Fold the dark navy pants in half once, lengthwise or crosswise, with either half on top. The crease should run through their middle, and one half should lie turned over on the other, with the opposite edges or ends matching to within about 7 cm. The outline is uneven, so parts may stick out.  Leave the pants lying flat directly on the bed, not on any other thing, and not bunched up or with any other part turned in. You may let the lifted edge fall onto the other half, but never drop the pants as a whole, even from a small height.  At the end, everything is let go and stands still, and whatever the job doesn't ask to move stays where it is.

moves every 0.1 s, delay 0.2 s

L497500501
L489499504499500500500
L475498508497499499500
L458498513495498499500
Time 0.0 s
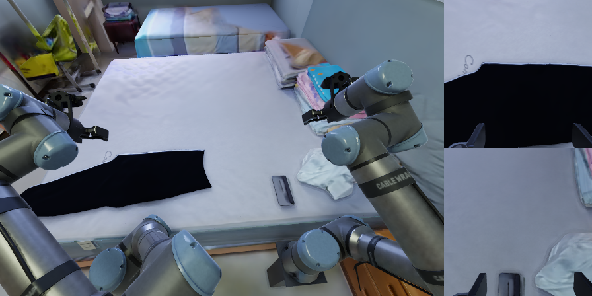C550 R586624384496586551600500508087 L386626369496588548600500508087

L439498518493498498500
L420501522492497498500
L401506525490497497500
L384514526489497496500
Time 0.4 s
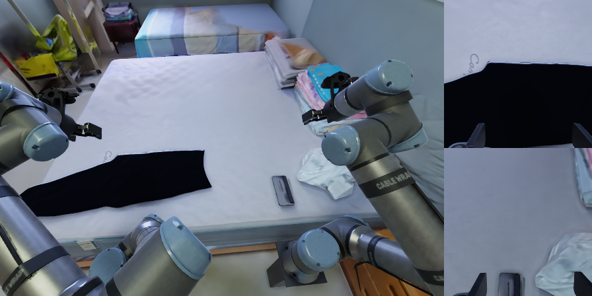C550 R586624384496586551600500508087 L379626371496589545600500508087

L368523524487497495500
L394521518490498496500
L385531514490498495500
L375542510489498494500
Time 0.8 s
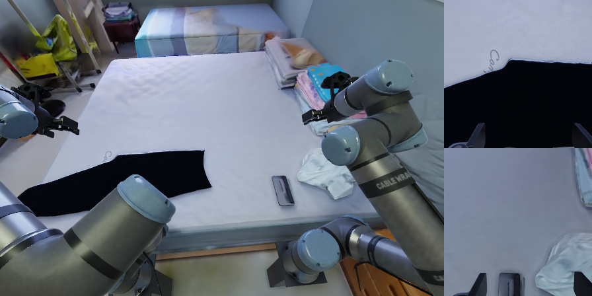C550 R586624384496586551600500508087 L351628378498593536599497511087

L399536506491498495500
L385549502490498494500
L374563495490498493500
L398553494492499494500
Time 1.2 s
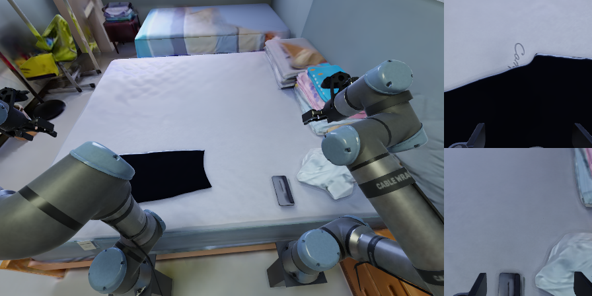C550 R586624384496586551600500508087 L324637382502596528599494513087

L387568488491499493500
L381581481491499492500
L405567483493499494500
L399581475492499493500
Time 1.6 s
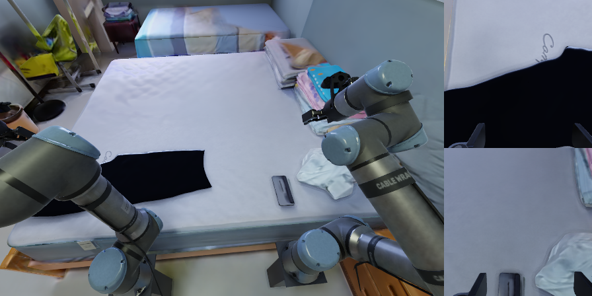C550 R586624384496586551600500508087 L297651381507598520598490515087

L398592468492499492500
L420575473494499493500
L418586467494499492500
L422592463494499492500
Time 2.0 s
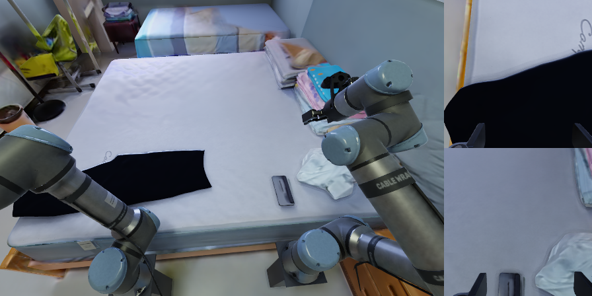C550 R586624384496586551600500508087 L272670376513598514597485517087

L440574470496500494500
L442579466496500493500
L447579465496500493500
L451578464496500494500
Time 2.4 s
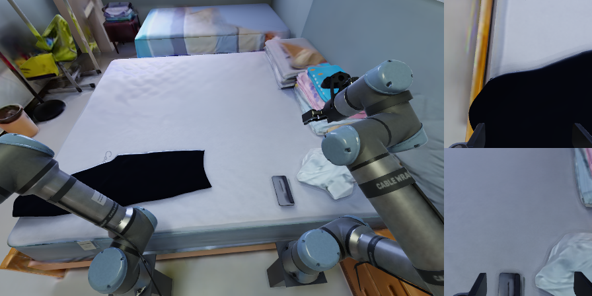C550 R586624384496586551600500508087 L254690368519598509596480518087

L458570467497500494500
L469554474497500496500
L480536483498500497500
L489521490
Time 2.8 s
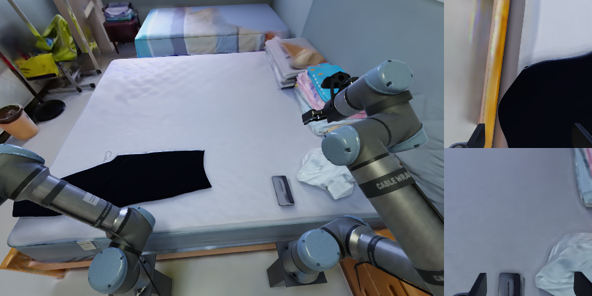C550 R586624384496586551600500508087 L242708361524597506595475519087

L494511494
L497505497
L498502498
L499501499
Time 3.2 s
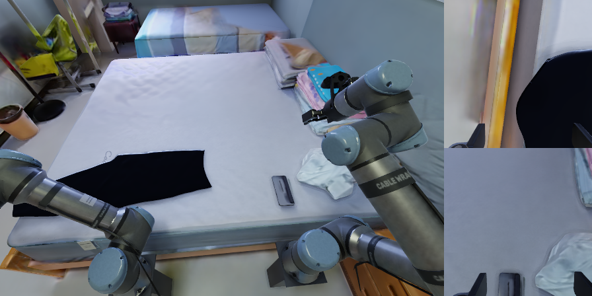C550 R586624384496586551600500508087 L238714358526597505595474519087

hold
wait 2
L502504501500500500463
L504508502500500500463
L506511503500500500463
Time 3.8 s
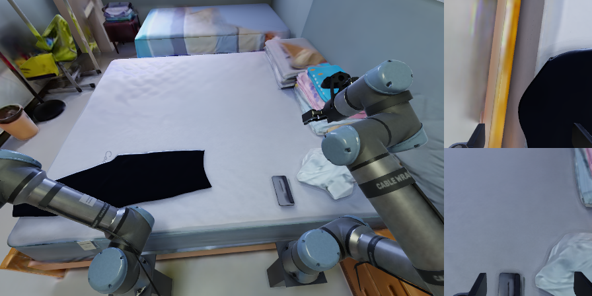C550 R586624384496586551600500508087 L238715357526596505595474519087

L507514504
L508513505501500500471
L507512505501501500487
L506510504
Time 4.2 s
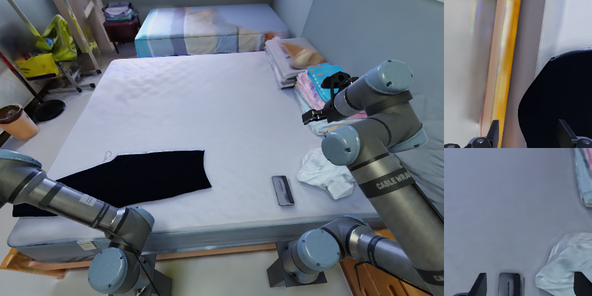C550 R586624384496586551600500508087 L239717357526596505595474519056

L505508504
L504508503
L503507502
L503507502
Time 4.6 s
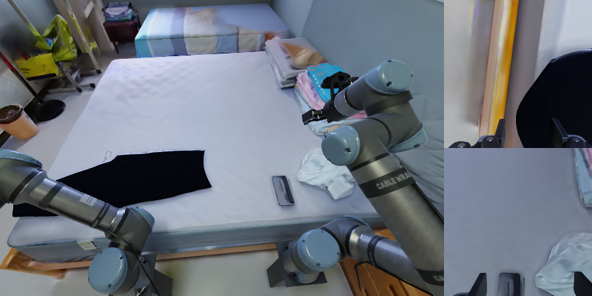C550 R586624384496586551600500508087 L240720358526596505595474519050

L503507502
L503507502
L502507502
L502507502
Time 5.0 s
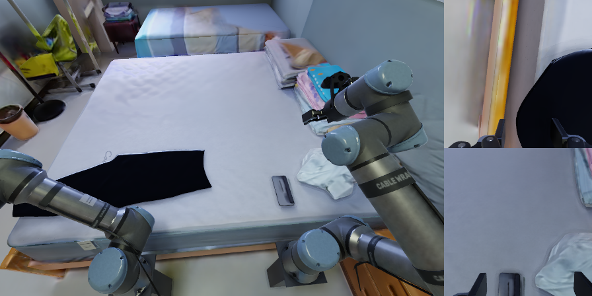C550 R586624384496586551600500508087 L240722358526596505595474519050

L502507502
L502506502
L502506502
L502505502
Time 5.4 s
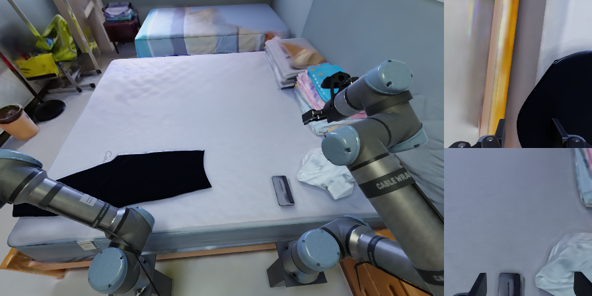C550 R586624384496586551600500508087 L241723358526597505595474518050

L502505502
L503505502
L503505501
L503505501
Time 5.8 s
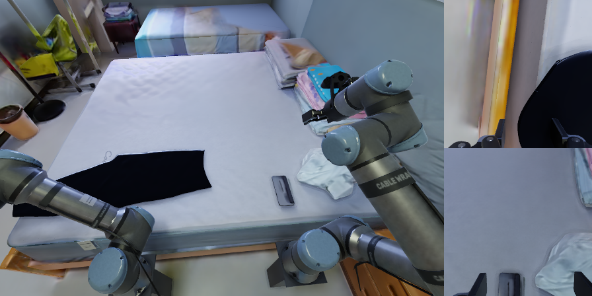C550 R586624384496586551600500508087 L241724358526597505595474518050

L502505501
L502505502
L502505502
L502504502
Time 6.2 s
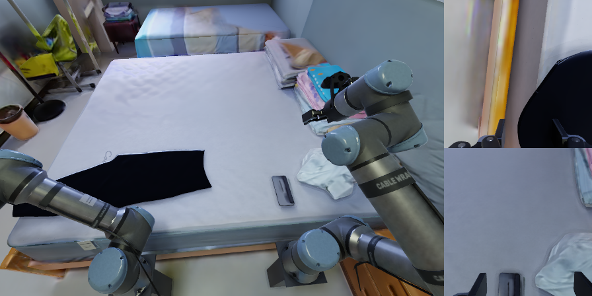C550 R586624384496586551600500508087 L241725358526597505595474518050

L502503502
L502502501
L502502501
L502501501
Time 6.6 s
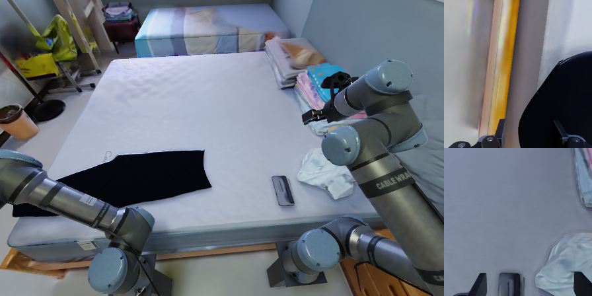C550 R586624384496586551600500508087 L241726359526597505595474518050

hold
hold
hold
hold
hold
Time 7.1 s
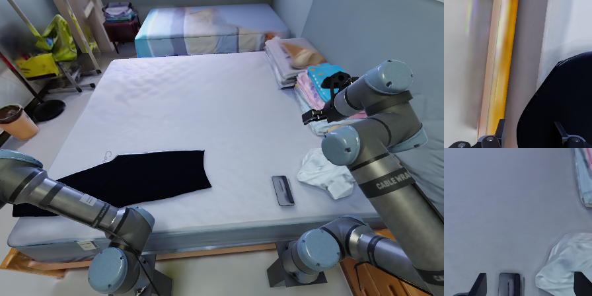C550 R586624384496586551600500508087 L242727359526596505595473518050

hold
L499499500500500501460
L499499500500500501460
L499499500500500501460
hold
L500499500500500500460
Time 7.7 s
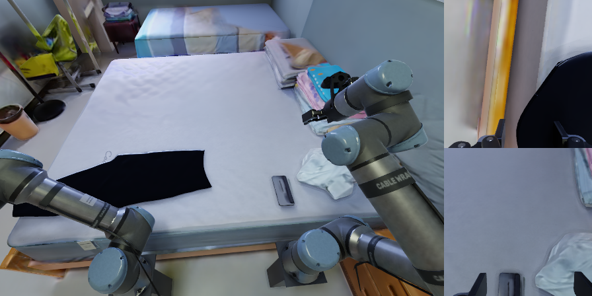C550 R586624384496586551600500508087 L241726359526597505595474518045

L500499500500500500475
L500500500500500499489
L500499500500500499489
L501487500500500500489
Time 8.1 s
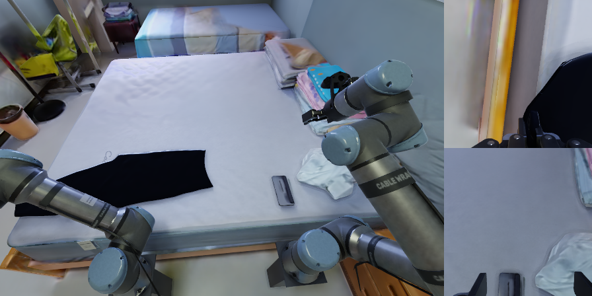C550 R586624384496586551600500508087 L241726359525597505595474518011

L501476500
L506454500
L510433501
L518420503
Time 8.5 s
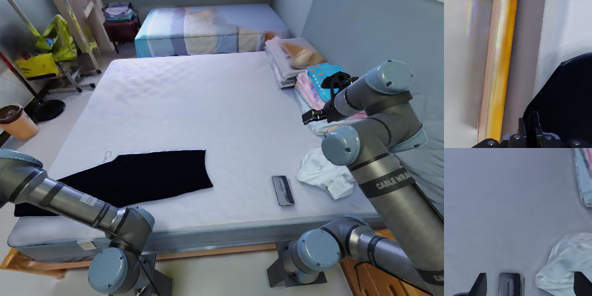C550 R586624384496586551600500508087 L242724359526596505595474518011

L525413504
L521432504
L529433505
L535433507
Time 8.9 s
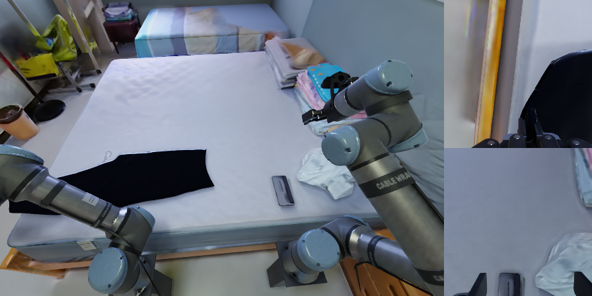C550 R586624384496586551600500508087 L245707359525597505595474518011

L545430509
L555429510
L545446508
L551450509499500501490
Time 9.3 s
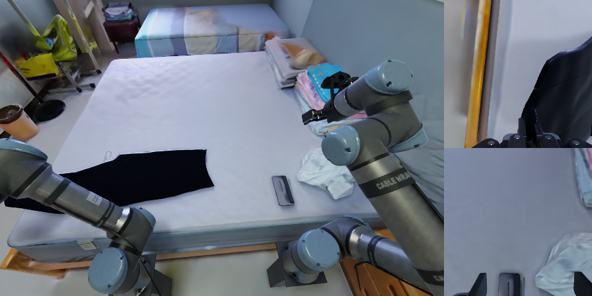C550 R586624384496586551600500508087 L253690360525597505595474518011

L557452511499500503490
L565451512499500505490
L573448513498500507490
L557461510499500506490
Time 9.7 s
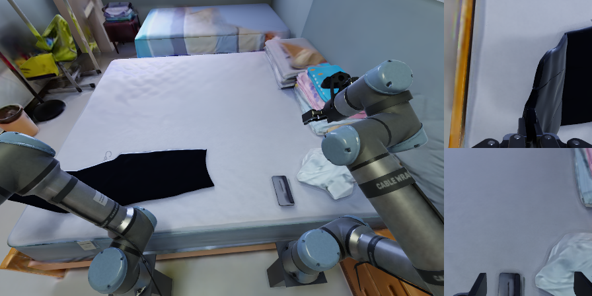C550 R586624384496586551600500508087 L266677363524597505595475518010

L559460511499500506490
L562459511499500506490
L568455513499500507490
L574451514498500507490
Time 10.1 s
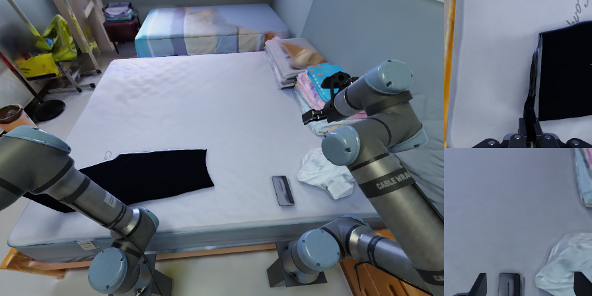C550 R586624384496586551600500508087 L281666365519598504596480519010

L558462510499500506490
L560461510499500506490
L562460510499500506490
L569456512499500506490
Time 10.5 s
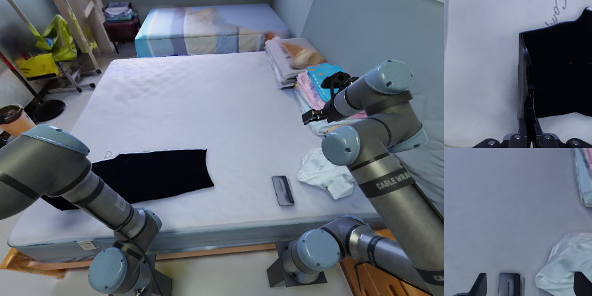C550 R586624384496586551600500508087 L297655368514599503597486519010

L574452513498501507490
L558462510499501506490
L560461510499500506490
L562460511499500506490
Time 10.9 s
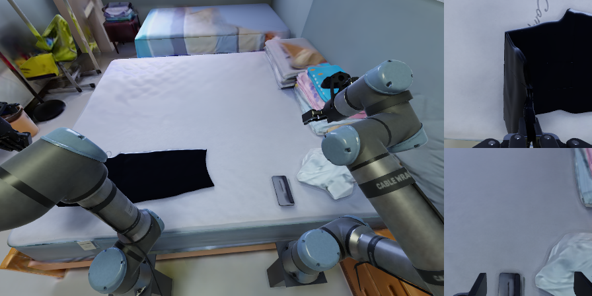C550 R586624384496586551600500508087 L313644371509600502598491519010

L568455512498500506490
L574451513498500507490
L558461510499500506490
L559460510499500506490
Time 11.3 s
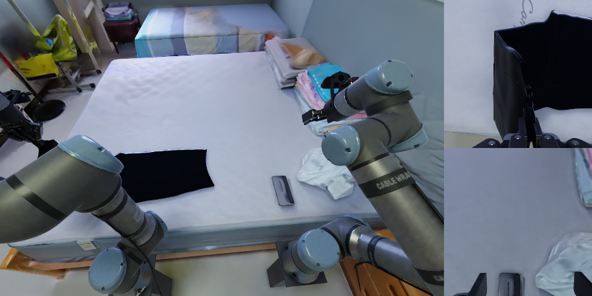C550 R586624384496586551600500508087 L328634374504600501598496519010

L561458511499500506490
L568454512499500507490
L574450514499500507490
L558461510499500506490
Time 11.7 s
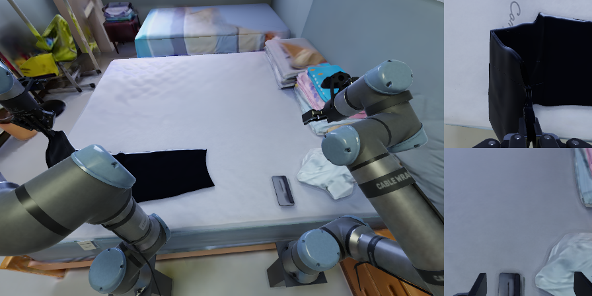C550 R586624384496586551600500508087 L343624376499600499598501519010

L550465509499500505490
L544470508499500505490
L531478506500500504490
L521485504
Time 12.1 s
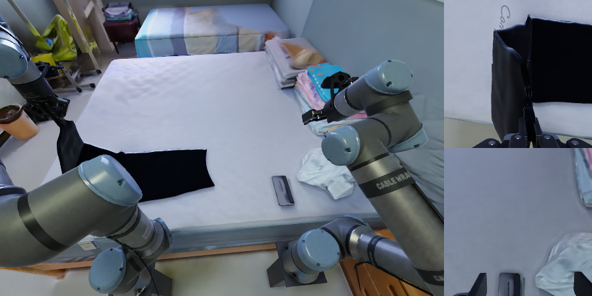C550 R586624384496586551600500508087 L359614379494600498598506518009

L512491502
L506495501
L503497500
hold
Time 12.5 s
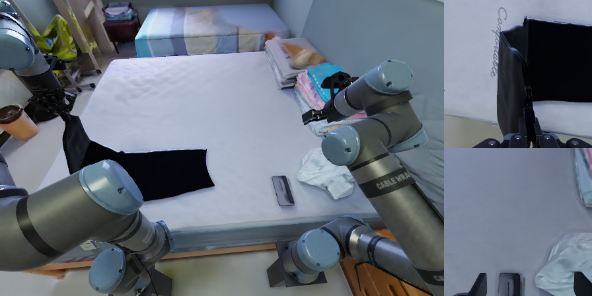C550 R586624384496586551600500508087 L364610380491600498598509518009

hold
hold
hold
hold
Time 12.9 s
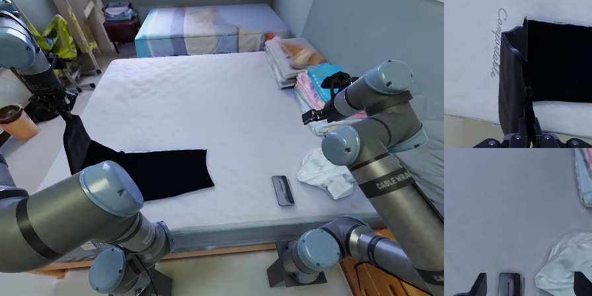C550 R586624384496586551600500508087 L365609380491600498598510518009

hold
hold
hold
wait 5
L503502503
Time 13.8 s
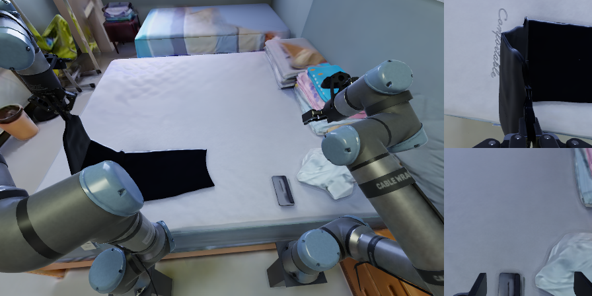C550 R586624384496586551600500508087 L365609380491600499598510518009

L512507509498500500490
L526515517496500501490
L544523526494499503490
L563532534493499506490
L582540539492499508490
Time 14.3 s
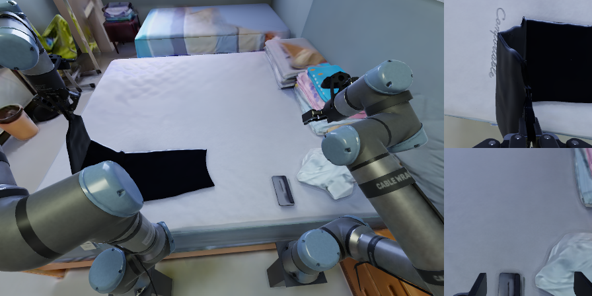C550 R586624384496586551600500508087 L368611382491600497598510518009

L599546540492499511490
L613551538493500513490
L590540527495500511490
L597541521497500513490
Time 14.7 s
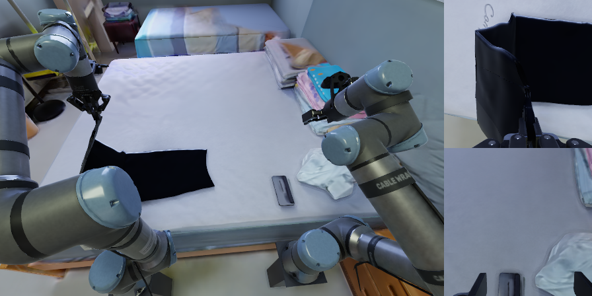C550 R586624384496586551600500508087 L386620390485598491597517518009

L602541515499501514490
L610543510500501515490
L613544504502502516490
L606541498503502515490
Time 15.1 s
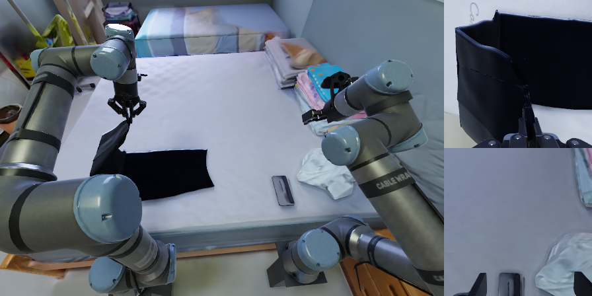C550 R586624384496586551600500508087 L407629396476596487595526518009

L591535494504502513490
L568526493504502510490
L544516494503501506490
L525509496502501504490
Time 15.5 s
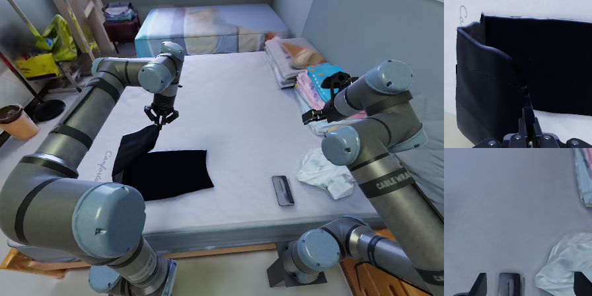C550 R586624384496586551600500508087 L435640396463592490591539517009

L513505498
L506502499
L503501500
hold
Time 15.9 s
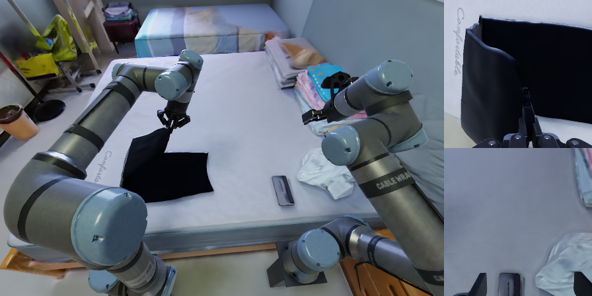C550 R586624384496586551600500508087 L444643395459591492589542517009

hold
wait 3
L504508505
L518533516498499503490
L537569528497499506490
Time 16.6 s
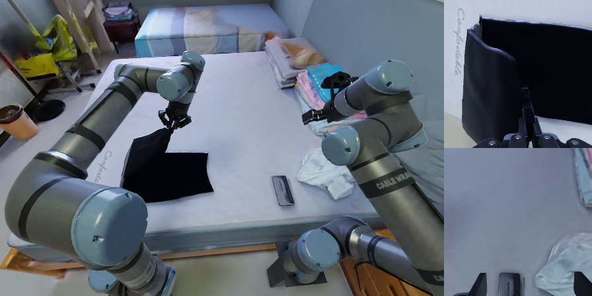C550 R586624384496586551600500508087 L444643395458590492589543517009

L559610537496499511490
L552597531496499509490
L564624528496500512490
L548595517497500509490
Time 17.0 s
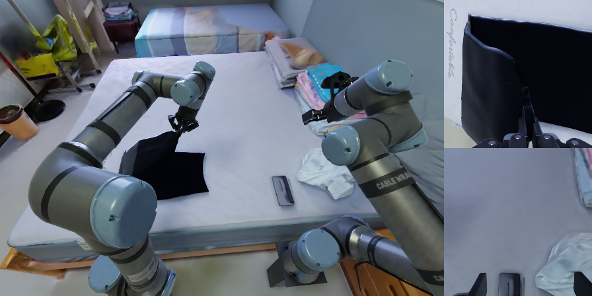C550 R586624384496586551600500508087 L452657401454588490587547517009

L558618512498500512490
L543591506498500509490
L549609500499501511490
L548612494499501511490
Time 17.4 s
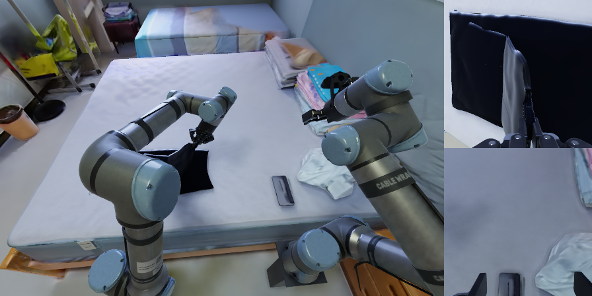C550 R586624384496586551600500508087 L465683406447584488582555515009

L542600492500501510490
L530574492500501507491
L518547494500501505491
L509525496
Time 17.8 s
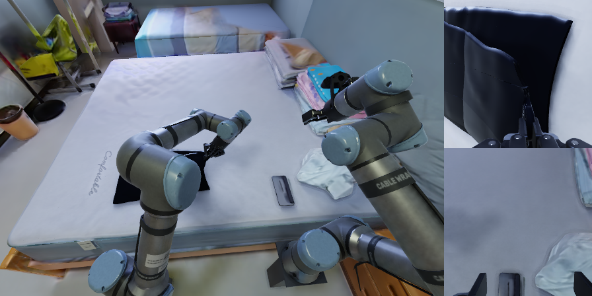C550 R586624384496586551600500508087 L477708405439578487577562514009

L504512498
L502506498
L501503499
hold
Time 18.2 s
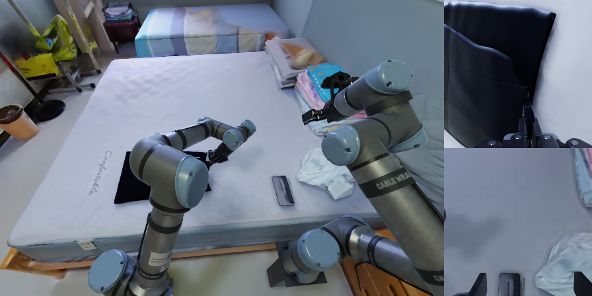C550 R586624384496586551600500508087 L480717404437577488575564514009

hold
hold
hold
hold
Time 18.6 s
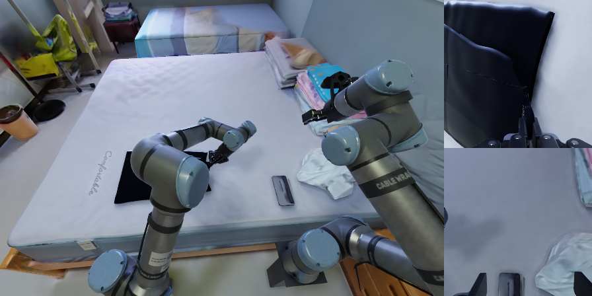C550 R586624384496586551600500508087 L480718404436576488575565514009

L500499500500500500540
L500498500500500500540
L500498500500500500540
L500498500500500500540
L505488501500500499540
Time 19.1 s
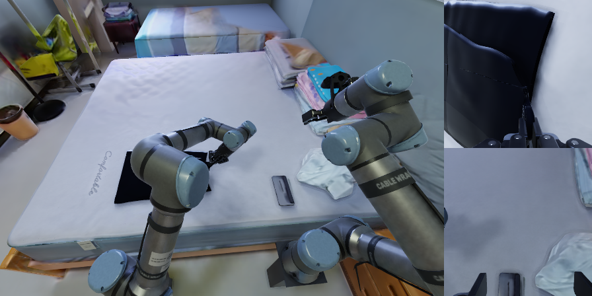C550 R586624384496586551600500508087 L480718404436576488575565514012

L510478503500500499540
L515460504501500499540
L519445505501500500538
L519433504501499500536
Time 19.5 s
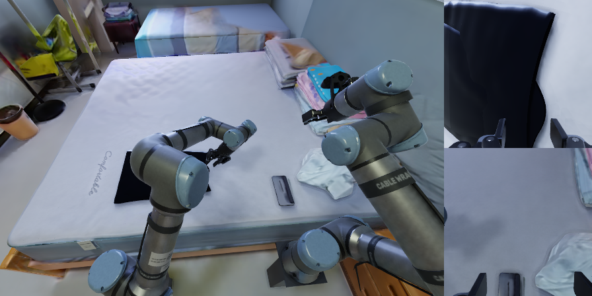C550 R586624384496586551600500508087 L481715404437576488575565514050

L518425504500499500525
L514421503500499500509
L511418502
L507426501
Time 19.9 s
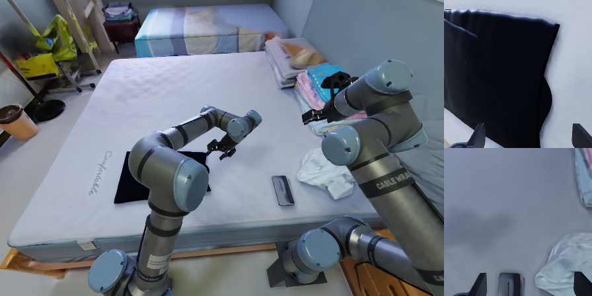C550 R586624384496586551600500508087 L485701405437576488575564514087

L505435501
L503454500
L502471500
L501484500
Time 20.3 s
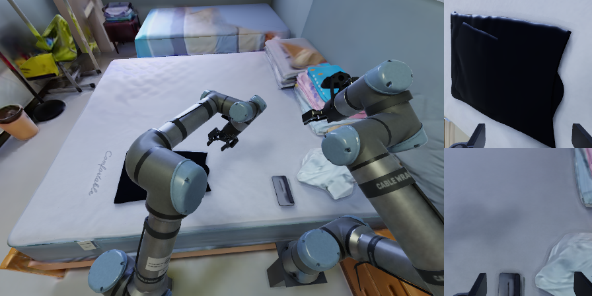C550 R586624384496586551600500508087 L487683405437576487575565514087

L501492500
L501496500
L501498501
hold
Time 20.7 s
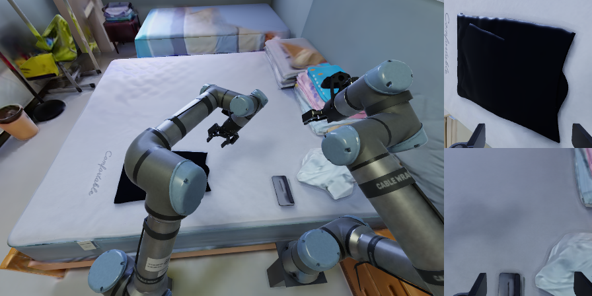C550 R586624384496586551600500508087 L487678405437576487575565514087

hold
hold
hold
hold
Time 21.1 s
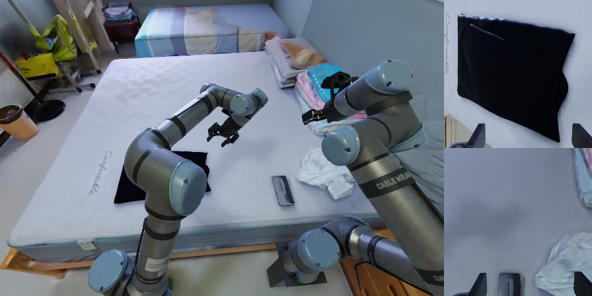C550 R586624384496586551600500508087 L487677405437577487575564515087

hold
hold
hold
hold
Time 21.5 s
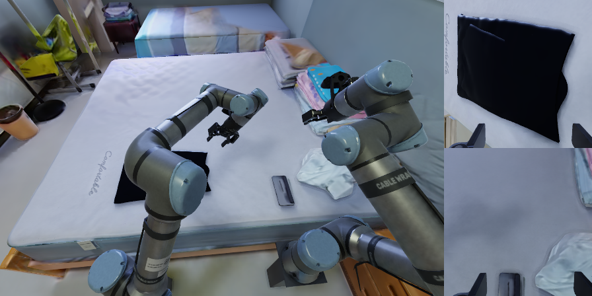C550 R586624384496586551600500508087 L488677406437577488575564515087

hold
hold
hold
hold
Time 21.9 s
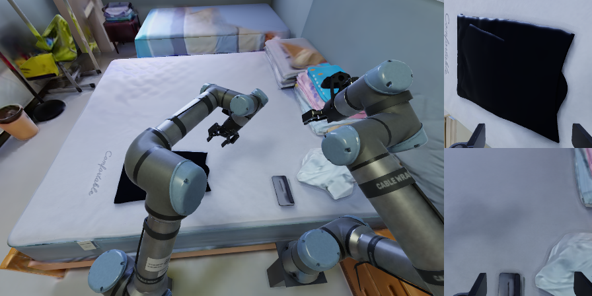C550 R586624384496586551600500508087 L488677406437577487575564515087

hold
hold
hold
hold
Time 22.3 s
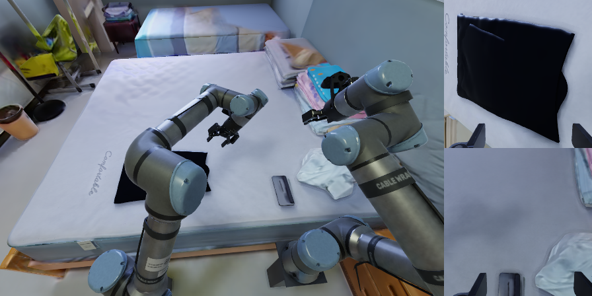C550 R586624384496586551600500508087 L488677405437576487575564515087

done
